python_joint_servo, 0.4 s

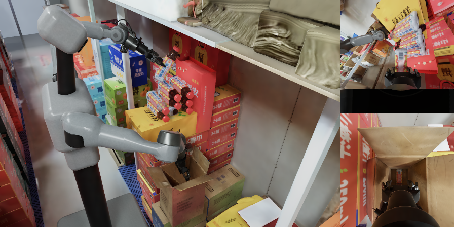R joints 20 54 -91 85 143 -21 43, 506 -162 289, 17 2 -98, 4 -100 -2, 75. L joints 67 46 -56 -116 32 -25 4, 514 109 898, 66 -50 -55, 49 85 -18, 56. Camera -7 -1054 1428, 36 75 -55, 90 -43 0
right.servo_j([0.347, 0.948, -1.588, 1.481, 2.493, -0.373, 0.751])
right.gripper.move(0.075)
left.servo_j([1.166, 0.809, -0.982, -2.017, 0.553, -0.440, 0.076])
left.gripper.move(0.056)

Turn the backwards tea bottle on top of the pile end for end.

right.servo_j([0.308, 0.988, -1.613, 1.425, 2.473, -0.349, 0.717])
right.gripper.move(0.074)
left.servo_j([1.172, 0.797, -0.986, -2.016, 0.880, -0.446, -0.064])
left.gripper.move(0.038)
